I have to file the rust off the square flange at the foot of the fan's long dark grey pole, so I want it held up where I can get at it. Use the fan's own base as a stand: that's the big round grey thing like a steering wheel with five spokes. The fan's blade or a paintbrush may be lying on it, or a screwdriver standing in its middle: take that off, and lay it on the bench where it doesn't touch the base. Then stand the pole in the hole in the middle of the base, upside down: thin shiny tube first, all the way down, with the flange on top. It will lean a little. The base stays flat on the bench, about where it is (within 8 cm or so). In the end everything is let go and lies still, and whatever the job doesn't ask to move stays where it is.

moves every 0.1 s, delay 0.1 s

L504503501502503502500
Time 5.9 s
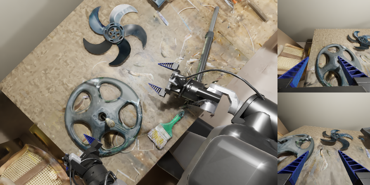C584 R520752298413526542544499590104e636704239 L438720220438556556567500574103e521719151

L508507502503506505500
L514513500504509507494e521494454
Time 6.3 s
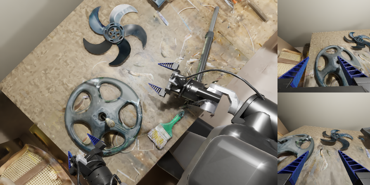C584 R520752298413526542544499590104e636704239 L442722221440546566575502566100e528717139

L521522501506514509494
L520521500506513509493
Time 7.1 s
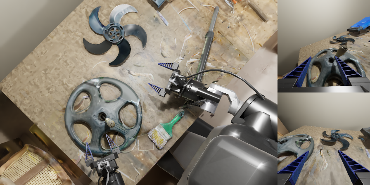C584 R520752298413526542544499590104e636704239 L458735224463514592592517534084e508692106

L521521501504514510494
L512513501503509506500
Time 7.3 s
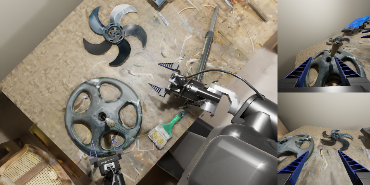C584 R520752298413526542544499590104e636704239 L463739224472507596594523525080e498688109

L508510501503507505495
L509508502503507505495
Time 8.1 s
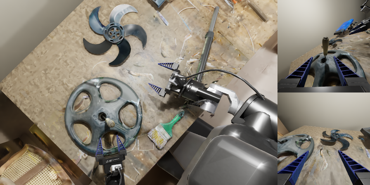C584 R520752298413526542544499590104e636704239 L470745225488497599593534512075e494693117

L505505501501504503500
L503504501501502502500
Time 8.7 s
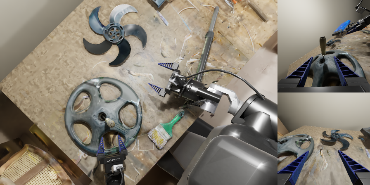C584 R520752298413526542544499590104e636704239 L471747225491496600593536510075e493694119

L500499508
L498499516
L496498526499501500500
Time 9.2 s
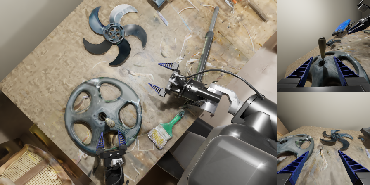C584 R520752298413526542544499590104e636704239 L470747233492497600593536508075e492696122

L497497524
L496499517
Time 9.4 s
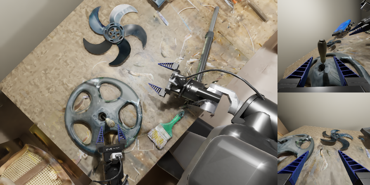C584 R520752298413526542544499590104e636704239 L470746239493497600593536508075e491698126

L497499513
L497500506500499499460
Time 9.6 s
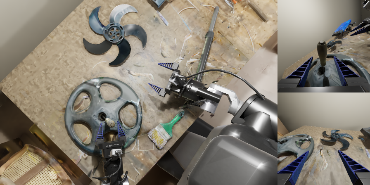C584 R520752298413526542544499590104e636704239 L470746242493496600593536508075e491699127

L498499503500499499460
L498500500500499500460
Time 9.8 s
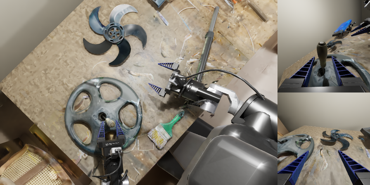C584 R520752298413526542544499590104e636704239 L470746243493496600593535508051e491699128

L499499500500500500460
L499500500500500500470
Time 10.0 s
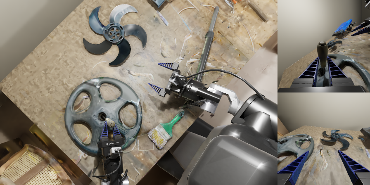C584 R520752298413526542544499590104e636704239 L469746243492497600593535508028e491699128

L499500500500500500474
L499500500500500500474
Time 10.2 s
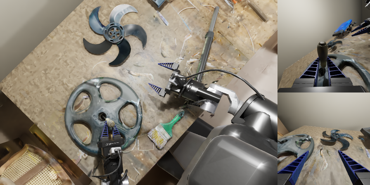C584 R520752298413526542544499590104e636704239 L469746243492496600593535508026e491699127

L499500500500500500474
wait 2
L503492498
L506483496
L512469494
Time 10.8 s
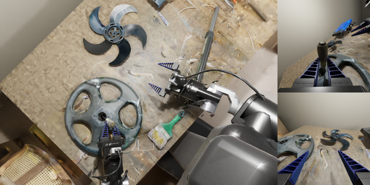C584 R520752298413526542544499590104e636704239 L470743242492497600593535508026e491697125

L516461494
L518457494
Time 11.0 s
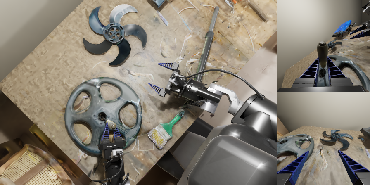C584 R520752298413526542544499590104e636704239 L472738241492498600593536508026e492695121

L517457493
L514465494
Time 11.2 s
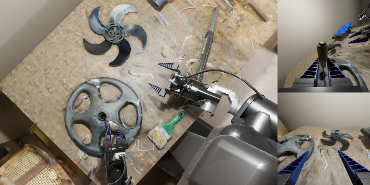C584 R520752298413526542544499590104e636704239 L476730239492497600593535508026e493692116

L511473496
L506486498
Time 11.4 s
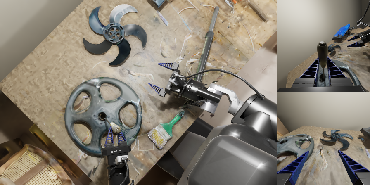C584 R520752298413526542544499590104e636704239 L478724238492497600593535508026e495689112

L502494499
hold
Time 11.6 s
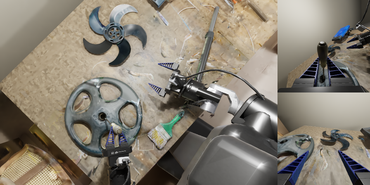C584 R520752298413526542544499590104e636704239 L479722238492497600593535508026e495688111

hold
L500498500
L500498500
hold
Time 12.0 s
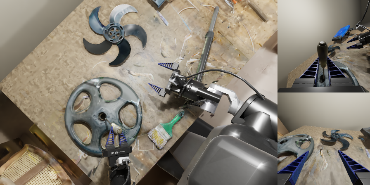C584 R520752298413526542544499590104e636704239 L479721238492497600593535508026e495688111

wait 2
R506501502501496497500 L502499498496501501490
R512503505503493493500 L503499495493501502490
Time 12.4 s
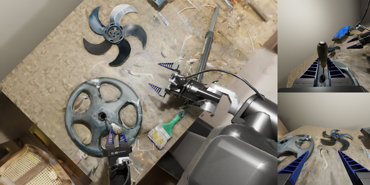C584 R521752298413527541543499590104e637703241 L479721238493498600593535508026e495687110

R518504508505489490500 L505497491489503504490
R521504508505487489500 L508498489486504504490
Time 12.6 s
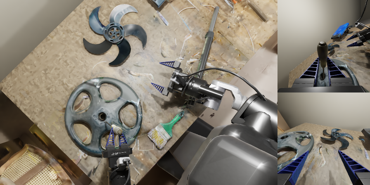C584 R525753300412533535534493594104e642698250 L480722236494507600592538502026e495683107

R523504509505486488500 L509498489485505505490
R523504508505486488500 L509501488484505505490
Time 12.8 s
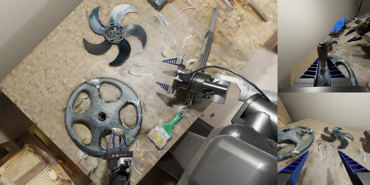C584 R530754301412539527524487596104e646692261 L482722233497518598591541495026e494678105

R523505509506486488494 L508503487483504505490
R523505508505486488494 L509504487484504505490
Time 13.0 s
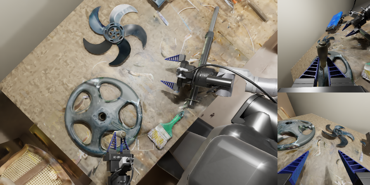C584 R533755303413544522515482597102e648685269 L483723231499528596590543489026e493674103

R524506508505486488494 L509506488484505504490
R524507509505486488500 L508509488483505504490
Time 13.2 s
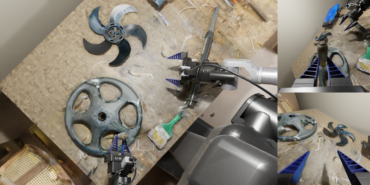C584 R538756305415551515503478597098e648677279 L485724228501539592588544480026e493670102

R525507509505487487500 L508510488484505505490
R525506509506487487500 L508512488484505505490
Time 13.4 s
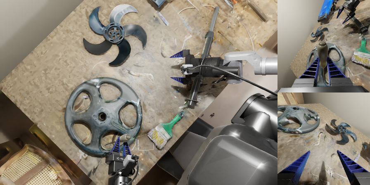C584 R543757306419558508492474596096e647668287 L486727225503551586585543472026e490667103

R524506509505486488500 L508515488484505505490
R525507509505486487500 L509517488484505505490
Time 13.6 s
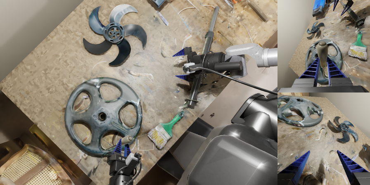C584 R548758308424565503479472594096e643660294 L488730222503561579583543464026e488666104

R525506510506486487495 L509520487483504505490
R525506509505486488495 L509521488484504505490
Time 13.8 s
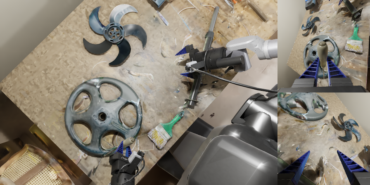C584 R553759310430572498467471590095e638652300 L489734219503571570580541456026e486667107

R525506511505486488495 L509523489484505504490
R525506511506487487500 L509525488484505504490
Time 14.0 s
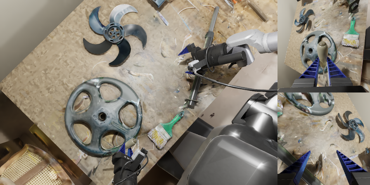C584 R558761312437578494455471585091e633646304 L491739216502579561577537449026e484671110

R523505510505487488500 L508527488484505505490
R514502507503492493500 L504516494490503503490
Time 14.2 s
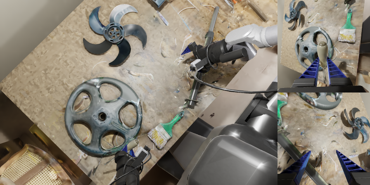C584 R563762313445583491445473579089e628641307 L493744213501586551574533442026e482675115

R513502507503492493500 L505517494490503503490
R512502505503493494500 L502513495493502502490
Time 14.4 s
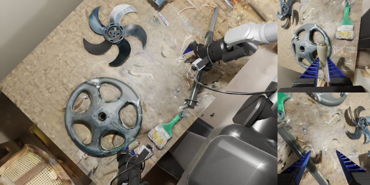C584 R566762314450586489439474575089e626639308 L493747212500590544572530438026e481679118

R513502508504492494500 L506519493490503502490
R512502506503494494500 L502514494493502502490
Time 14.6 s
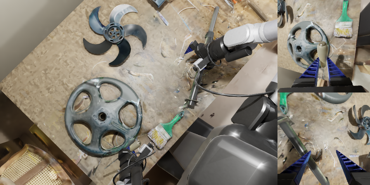C584 R568763315455588489434475571089e624638308 L494751210500592539571528435026e481682122

R516503508504491492500 L506519493491503502490
R521504509505488489494 L505528488485504504490
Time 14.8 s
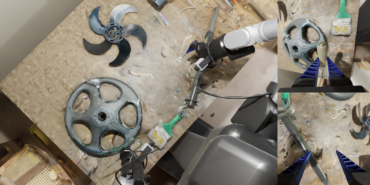C584 R571764317460591489429477567089e624637308 L495754209499594533569525432026e480685125

R523504512505487488494 L509534487483505505490
R512502508503492494500 L504521493490503503490
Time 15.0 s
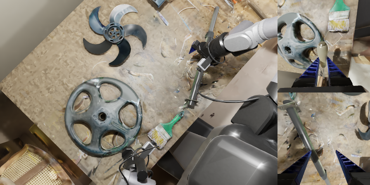C584 R576765318469594488421481559085e623637309 L496760206497597522566519428026e481690130

R513503507503493494500 L505521491490503502490
R520505507504489490500 L504528488486504505490
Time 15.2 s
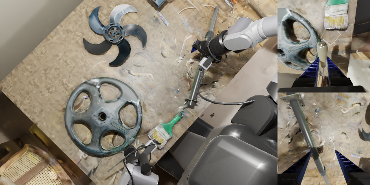C584 R579765320474596489417484554083e623637309 L497765205495599515564515425026e481693135

R514503506503492493500 L505522491489503503490
R512502506503493494500 L504522492490502503490e498505522
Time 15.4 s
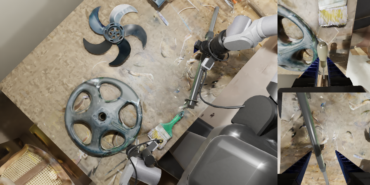C584 R583766322482598490412489546083e622637309 L499771202493600505562509422026e482697141

R516503507504491492500 L503526490488503504490e499506526
R512503506503492493500 L504524491490504503490
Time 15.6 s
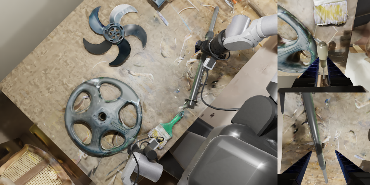C584 R586766323487599492409492541083e622637309 L500774201491600499561505421026e482698144

R508502504502494495495 L500520495495502502490
R507501504502495496495 L499518498
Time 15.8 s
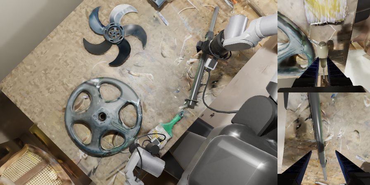C584 R589767324492599493407496536082e622637309 L500779199489599494559501419026e483699148

R506501503501496496500 L500516498498500500490e499500507
R504501502501497497500 L501513498e497498508
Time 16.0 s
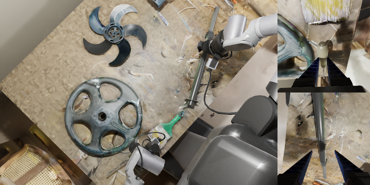C584 R591767324497600494405499533079e622638310 L500783199489599492559500419026e483700149

R503501503501497498500 L499510500
L500506500
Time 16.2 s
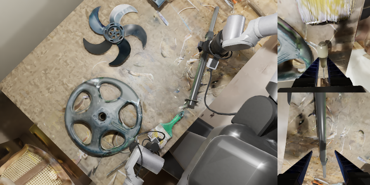C584 R592767325498600494405500531079e622638310 L500785199489599492559500419026e483700150

L500505500
L500506500
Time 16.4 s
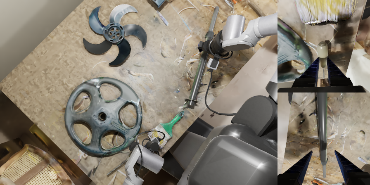C584 R592768325499600494405500530079e621638310 L500786199489599492559500419026e483700150

L501507499
L501507499
